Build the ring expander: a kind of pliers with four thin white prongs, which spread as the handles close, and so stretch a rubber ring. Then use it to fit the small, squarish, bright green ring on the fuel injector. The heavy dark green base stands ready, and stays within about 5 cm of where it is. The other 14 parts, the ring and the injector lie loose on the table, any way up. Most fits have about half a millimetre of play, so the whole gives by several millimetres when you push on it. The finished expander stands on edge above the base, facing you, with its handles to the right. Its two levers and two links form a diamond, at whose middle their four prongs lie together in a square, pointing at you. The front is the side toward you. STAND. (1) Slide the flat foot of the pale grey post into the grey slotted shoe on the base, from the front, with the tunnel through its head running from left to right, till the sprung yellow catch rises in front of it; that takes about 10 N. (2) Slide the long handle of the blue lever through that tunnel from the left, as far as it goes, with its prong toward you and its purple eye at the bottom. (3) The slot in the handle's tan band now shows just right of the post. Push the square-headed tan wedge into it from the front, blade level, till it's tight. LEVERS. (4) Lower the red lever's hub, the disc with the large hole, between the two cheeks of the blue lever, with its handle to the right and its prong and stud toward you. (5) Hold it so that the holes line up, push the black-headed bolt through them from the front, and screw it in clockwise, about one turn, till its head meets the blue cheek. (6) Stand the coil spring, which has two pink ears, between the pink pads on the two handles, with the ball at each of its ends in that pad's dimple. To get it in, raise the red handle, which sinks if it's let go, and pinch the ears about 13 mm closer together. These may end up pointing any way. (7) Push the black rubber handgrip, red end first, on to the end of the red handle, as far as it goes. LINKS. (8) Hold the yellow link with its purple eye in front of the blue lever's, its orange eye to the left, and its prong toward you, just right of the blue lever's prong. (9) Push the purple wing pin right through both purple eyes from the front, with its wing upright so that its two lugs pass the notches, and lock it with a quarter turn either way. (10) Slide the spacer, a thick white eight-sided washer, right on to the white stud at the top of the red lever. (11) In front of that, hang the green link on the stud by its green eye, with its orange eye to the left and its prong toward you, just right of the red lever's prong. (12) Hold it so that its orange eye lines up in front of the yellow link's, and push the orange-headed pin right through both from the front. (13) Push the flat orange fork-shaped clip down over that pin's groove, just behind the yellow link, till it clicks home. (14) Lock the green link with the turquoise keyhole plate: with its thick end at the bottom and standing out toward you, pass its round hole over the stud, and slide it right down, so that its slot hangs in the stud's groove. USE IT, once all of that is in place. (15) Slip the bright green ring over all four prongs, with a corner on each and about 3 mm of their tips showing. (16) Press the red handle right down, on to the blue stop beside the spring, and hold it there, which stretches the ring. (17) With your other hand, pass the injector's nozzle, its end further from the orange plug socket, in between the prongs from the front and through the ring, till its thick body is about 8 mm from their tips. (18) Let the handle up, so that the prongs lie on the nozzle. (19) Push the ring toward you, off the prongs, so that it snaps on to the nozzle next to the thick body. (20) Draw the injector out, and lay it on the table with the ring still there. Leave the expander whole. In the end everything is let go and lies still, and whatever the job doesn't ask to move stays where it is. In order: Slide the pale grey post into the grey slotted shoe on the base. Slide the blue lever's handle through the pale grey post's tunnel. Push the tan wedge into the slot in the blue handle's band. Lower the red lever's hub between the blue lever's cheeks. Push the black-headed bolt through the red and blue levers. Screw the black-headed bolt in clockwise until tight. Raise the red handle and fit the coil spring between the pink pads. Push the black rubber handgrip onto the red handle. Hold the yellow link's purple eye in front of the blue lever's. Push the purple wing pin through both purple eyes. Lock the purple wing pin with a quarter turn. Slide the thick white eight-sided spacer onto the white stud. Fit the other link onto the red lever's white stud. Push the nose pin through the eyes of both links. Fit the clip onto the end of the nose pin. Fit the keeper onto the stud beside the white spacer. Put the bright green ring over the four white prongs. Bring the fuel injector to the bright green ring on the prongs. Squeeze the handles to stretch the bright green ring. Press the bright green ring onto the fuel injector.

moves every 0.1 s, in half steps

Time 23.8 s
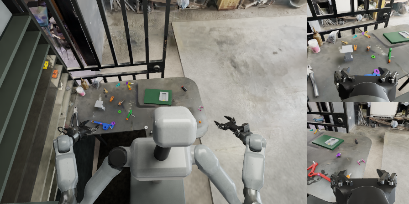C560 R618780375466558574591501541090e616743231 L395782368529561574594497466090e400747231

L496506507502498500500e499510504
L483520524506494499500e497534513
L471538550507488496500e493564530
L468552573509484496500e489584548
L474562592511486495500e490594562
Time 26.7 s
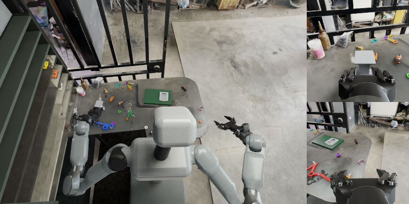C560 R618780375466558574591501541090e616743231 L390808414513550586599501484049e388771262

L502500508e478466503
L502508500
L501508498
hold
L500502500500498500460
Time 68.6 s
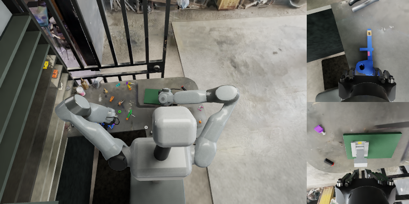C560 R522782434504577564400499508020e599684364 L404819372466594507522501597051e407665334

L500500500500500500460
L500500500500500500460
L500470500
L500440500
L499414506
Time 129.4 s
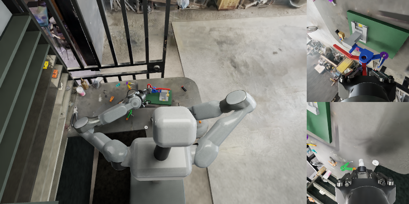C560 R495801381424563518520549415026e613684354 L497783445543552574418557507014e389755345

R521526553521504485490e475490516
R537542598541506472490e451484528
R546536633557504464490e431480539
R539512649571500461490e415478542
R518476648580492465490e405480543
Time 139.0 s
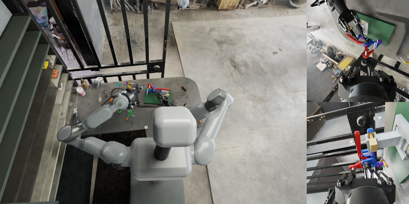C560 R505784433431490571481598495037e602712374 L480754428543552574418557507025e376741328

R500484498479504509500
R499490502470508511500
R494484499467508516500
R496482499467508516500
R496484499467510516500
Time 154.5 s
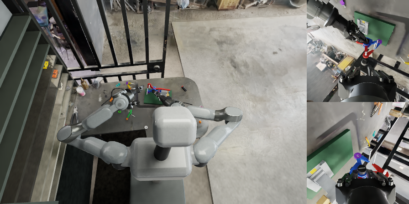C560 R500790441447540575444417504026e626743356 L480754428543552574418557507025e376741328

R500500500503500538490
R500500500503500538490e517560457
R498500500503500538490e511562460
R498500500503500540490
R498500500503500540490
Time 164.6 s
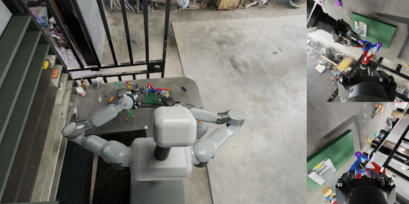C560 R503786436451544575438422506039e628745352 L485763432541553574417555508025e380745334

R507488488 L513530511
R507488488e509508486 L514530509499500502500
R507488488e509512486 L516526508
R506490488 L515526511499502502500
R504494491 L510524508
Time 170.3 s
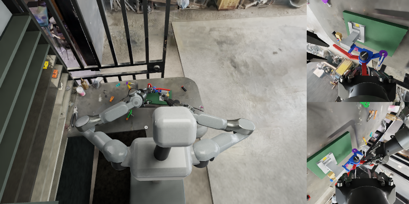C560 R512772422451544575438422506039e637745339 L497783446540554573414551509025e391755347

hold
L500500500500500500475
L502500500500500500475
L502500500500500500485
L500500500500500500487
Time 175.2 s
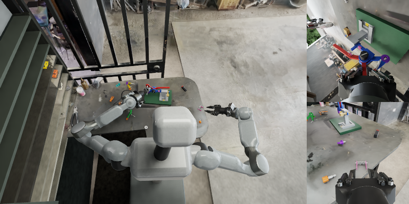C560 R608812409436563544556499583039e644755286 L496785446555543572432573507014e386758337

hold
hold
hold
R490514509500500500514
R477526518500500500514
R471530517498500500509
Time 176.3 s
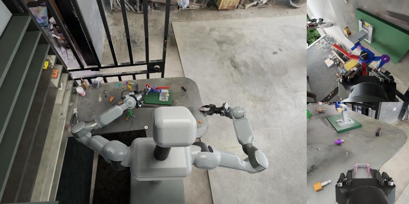C560 R601820414436563544556500583052e645754291 L496785446555543572432573507014e386758337

R500498502502500500460
R500498502502500500460
R500500500500500500460
R500502500500500500477
R500500500500500500481
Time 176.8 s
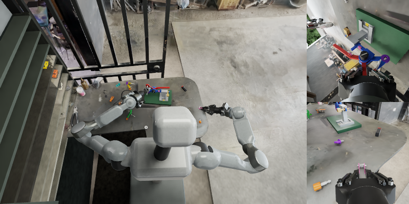C560 R601820414436563544556499583019e645754291 L496785446555543572432573507014e386758337

R500500500500500500481
R500500500500500500482
R500476500
R500452500
R499456502
R498474500
R500492498
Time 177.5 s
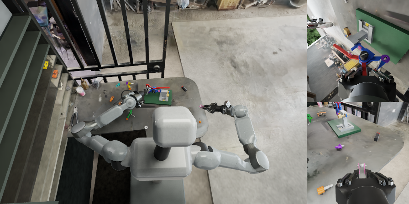C560 R601812415436563544557499582019e645753290 L496785446555543572432573507014e386758337

hold
hold
hold
R496496499e500498500
R490486500503500503490e501492498
R479472505508498506490e505482497
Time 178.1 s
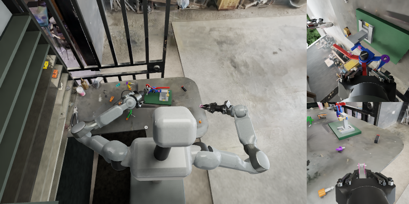C560 R600810415435561545556499583019e646752289 L496785446555543572432573507014e386758337

R469462507510496508490e508472498
R455450510511496510490e510464500
R443438511511496514490e511456502
R427430511514496517490e512450506
R412426512513496520490e511446512
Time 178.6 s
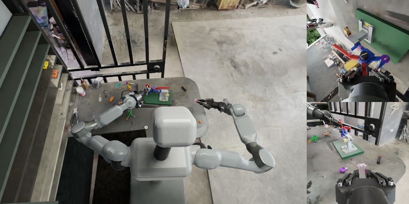C560 R588795419428547551556496583019e648744290 L496785446555543572432573507014e386758337

R397426508510494524490e509446522
R387422508507496531490e508448533
R379424508504498534490e505452540
R374428505499500539490e503458549
R373434503492502543490e501468555
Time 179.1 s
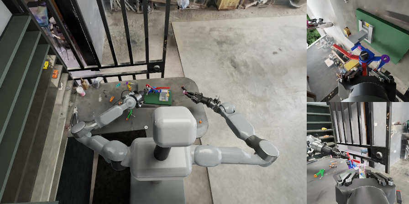C560 R558770424418515554556510582019e649731299 L496785446555543572432573507014e386758337

R377450502486504546490e498478562
R385460502480506548490e495490565
R396478502472510548490e493502565
R408492503466514549490e490514562
R419516498460514546490e489524558
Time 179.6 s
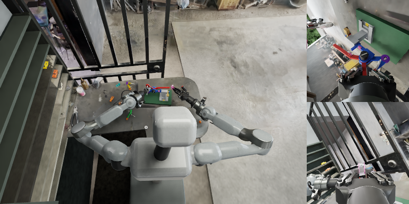C560 R534760428424492565552552568019e648730314 L496785446555543572432573507014e386758337

R432536498455516543490e488532552
R441550493454516540490e486540546
R447562484453514536490e486544538
R456570479452514530490e486544528
R463570474455512525490e489542521
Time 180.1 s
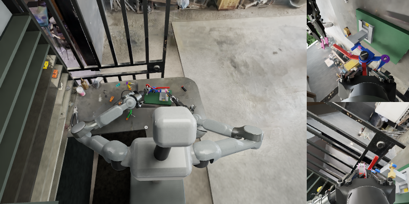C560 R524772428437498578539586533019e645739323 L496785446555543572432573507014e386758337

R468562470462510521490e490538517
R473554473469508516490e491532512
R478542476476506512490e492526508
R486522485485504508490e495516503
R492508492495500503490e498506500
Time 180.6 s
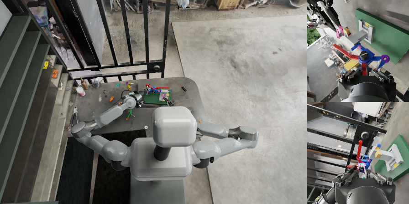C560 R519784422443511581529595507019e643746326 L496785446555543572432573507014e386758337

hold
hold
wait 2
R487506513498502509490e489520515
R460516546493504530490e463566546
R443528573490510545490e438604560
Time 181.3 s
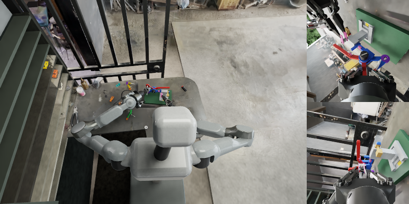C560 R515786429444505583515599504019e640752330 L496785446555543572432573507014e386758337

R451530563491512539490e439596547
R471520525494506520490e466552522
R489506505
hold
R503500503
R503500503
R503500503
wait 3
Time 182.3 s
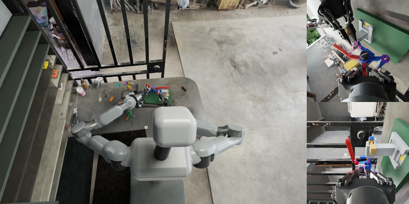C560 R510789434447501585502600500019e633763335 L496785446555543572432573507014e386758337

R500502502502496500490
R500504502
R506504507
R502502508e501514485
R500500508e500518484
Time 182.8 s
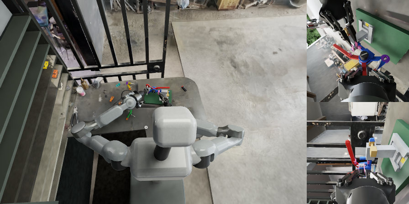C560 R510789436446500584502600502019e633764334 L496785446555543572432573507014e386758337

R502502508
R497502507
R498502509
R498500509
R498498511e497516488
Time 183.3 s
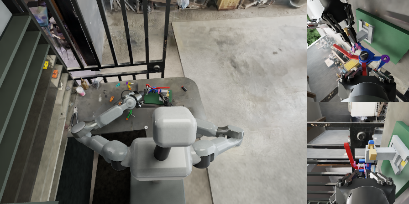C560 R511789438446500584502600501019e632766334 L496785446555543572432573507014e386758337

R498498511e497518486
R500502508
R497504505
R497502503
R496500499
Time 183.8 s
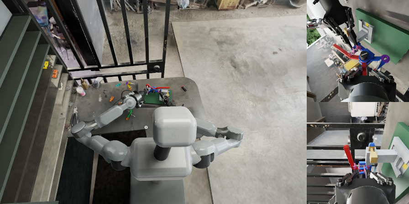C560 R511790440446500584502600501019e631768333 L496785446555543572432573507014e386758337

hold
R498500499
R498498499
R498500499
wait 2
R500500500500498498514
R500500500500498498508
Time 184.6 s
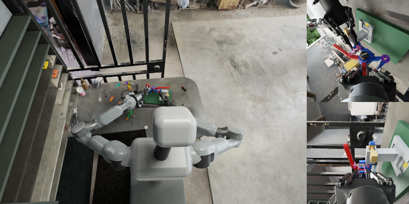C560 R510789440445500583502600501025e631768333 L496785446555543572432573507014e386758337

R502500501500500500505
hold
hold
hold
R500500500500500500506
R500500500500500500506
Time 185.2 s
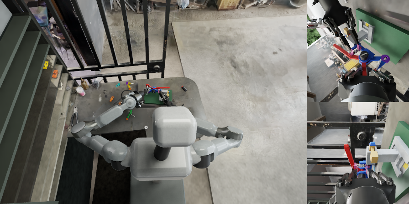C560 R510789440445500583502600501031e632768333 L496785446555543572432573507014e386758337

hold
hold
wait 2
R500500500500500500509
R500500500500500500509
R500500500500500500507
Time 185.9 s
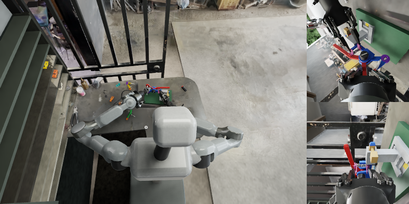C560 R510789440445500583502600501042e632768333 L496785446555543572432573507014e386758337

hold
hold
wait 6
L500500500500500500514
L500500500500500500514
L500500502500500500511
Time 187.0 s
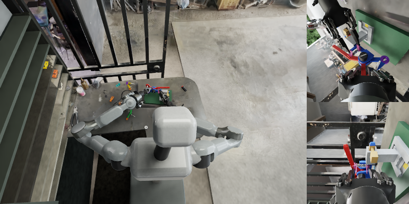C560 R510789440445500583502600501043e632768333 L496786446555544571432573507025e386758337

L499494504
L499494502
L499494502
L499496502
R506500490 L495492495
R513500478 L489488486
R516500474 L487486480
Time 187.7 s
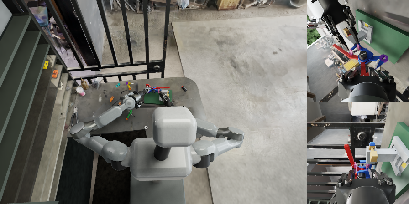C560 R512789437445500583502600501043e633767331 L494784445554543572432573507026e384757336

R517502476 L490488482
R517498477 L490488482
R517494476e515496470 L489488480
R517490476e515496468 L487490478
R516492474 L489490478
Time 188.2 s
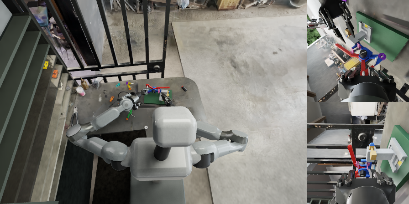C560 R516788432445500583502600501043e637765325 L490781440554543572432573507026e381754332

R510484481 L494494483
R506474490 L500496490
R505466495 L499500494
R505466497 L499500494
R505466497 L499500494
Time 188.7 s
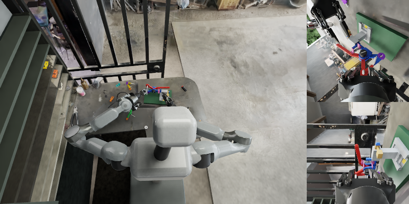C560 R517782429445501583502600501043e639761323 L489780439554543572432573507026e380753330

R503476497e504500489 L501500496
R502476500e502504489
R500474498 L503502497
R497466497 L503502497
R500466498
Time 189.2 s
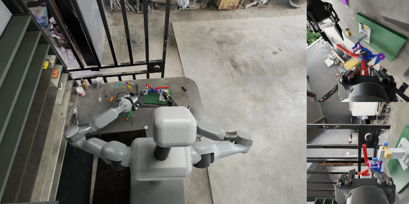C560 R517776429445501583502600501043e640760322 L489780438554543572432573507026e380753329

R502464500
R502464500
R500464500e501502494
R500470500e500506492
R500472498
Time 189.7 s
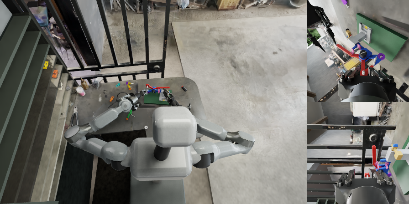C560 R518769429445501584502600501043e640759321 L490780438554543572432573507026e380753329

R497472497
R498466499
R500464500
R500464500
R500466500e499508494
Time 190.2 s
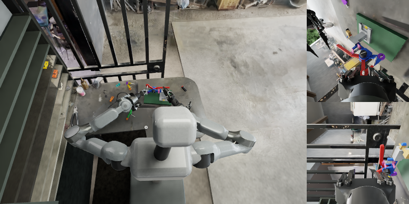C560 R518762429445501583503600501043e641758321 L490780438554543572432573507026e380753329

R500468498e498512492
R497474497
R497480497
R498480499
R498478499
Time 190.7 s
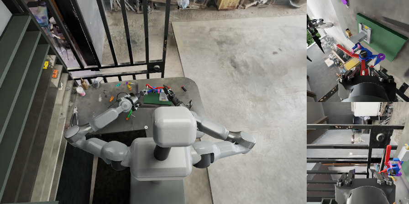C560 R518757429445501583502600501043e641759321 L490780438554543572432573507026e380753329

R500480498e497512495
R500482498e494516493
R497484497
R495486497
R497486497
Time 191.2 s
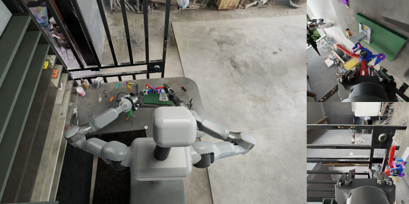C560 R518753429445501584502600501043e640760320 L490780438554543572432573507026e380753329

R497486497
R498486499e493518496
R500488500e493522496
R497488497
R497488497
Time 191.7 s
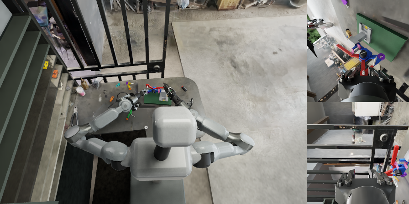C560 R518751429445501584502600501043e639763320 L490780438554543572432573507026e380753329

R497488497
R498486499
R498486499e491518498
R498486499e491522498
R497490497
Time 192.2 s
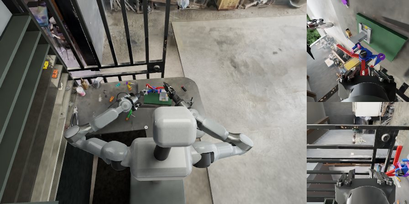C560 R518748429445501584502600501043e638765320 L490780438554543572432573507026e380753329

R497496497
R497498497
R497498497
hold
hold
R500500502501500498500e500500502
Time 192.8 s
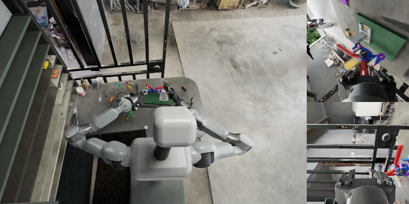C560 R518748429445500583503600501043e638765320 L490780438554543572432573507026e380753329

R505500511507500494500e500496502
R512502524513502487500e503490505
R519508539520502479500e506484507
R525512544525502474500e508480506
R530522550527502467500e510476506
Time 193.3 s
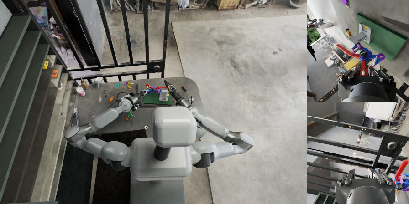C560 R520748435445496583516597516043e639763321 L490780438554543572432573507026e380753329

R530532550529500458500e510472506
R537544553530498454500e510470506
R543558552527496449500e511468504
R554576553526496443500e511466504
R561588549523496441500e511464504
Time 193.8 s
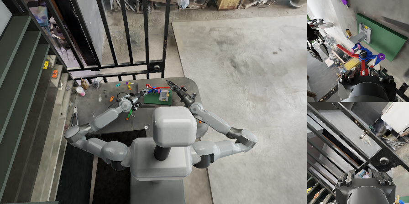C560 R528763447438501579556570544043e642755322 L490780438554543572432573507026e380753329

R573604547518494438500e511466502
R586612542514494437500e510466498
R604618539508496439500e509468496
R612620531502496440500e509470496
R619612526501498442500e509472494
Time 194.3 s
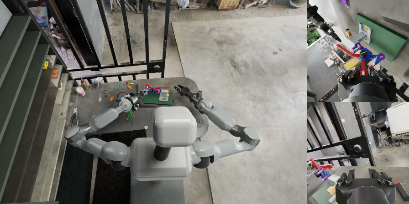C560 R550793455440528575580526554043e644748322 L490780438554543572432573507026e380753329

R622600521498498449500e507476494
R616586514496500458500e507480494
R605568510496502464500e504482493
R579550504496500474500e505488495
R550526503499500486500e503492495
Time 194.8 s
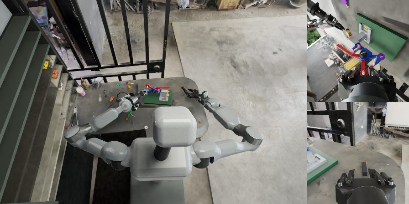C560 R573812457452548573584501555043e645744321 L490780438554543572432573507026e380753329

R525510502499502494500e501496498
R510502500
R504498501
R504498501
R504498501
R504498501
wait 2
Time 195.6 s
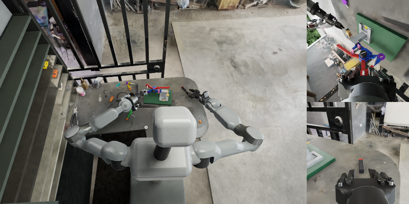C560 R575813457453549573584500554043e645744321 L490780438554543572432573507026e380753329

hold
hold
R491510514502500500490
R482520527502500500490
R471526534500498500493
R471524534
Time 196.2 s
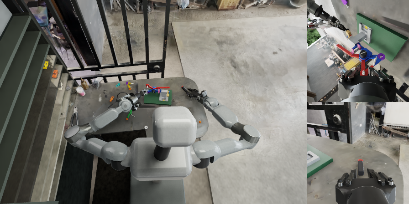C560 R572816462453549574584499554035e643747325 L490780438554543572432573507026e380753329

R477518526
R481514517
R490508509
R497504503
R500504500500500500465
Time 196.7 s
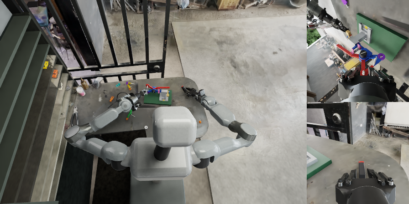C560 R569818465453549573584500554029e641749329 L490780438554543572432573507026e380753329

R500504500500500500465
R500502500500500500477
R498502499500500500483
R498502499500500500483
R498502500500500500483
R498478500
R498454499
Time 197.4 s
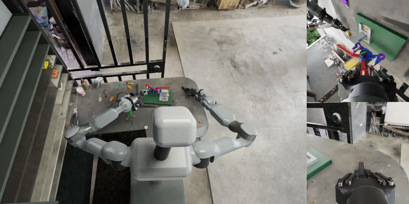C560 R569817464453550573584500555018e641749329 L490780438554543572432573507026e380753329

R498452500
R505464505
R504486501
R502490501
R500494500
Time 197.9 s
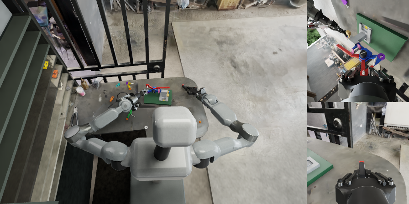C560 R569812465453549573584500554018e642747328 L490780438554543572432573507026e380753329

R500494500
R500494500
R500494500
R500496500
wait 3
R487484489497488497490
R474468477496476493490
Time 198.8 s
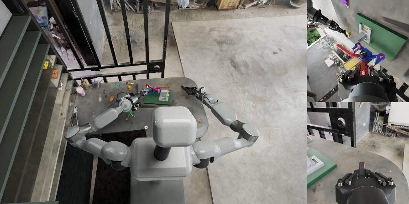C560 R567810462449551569580499560018e642746328 L490780438554543572432573507026e380753329

R470450478498470492490
R467446473496466491490
R469444474496466491490
R468442477499466494490
R463446476499464494490
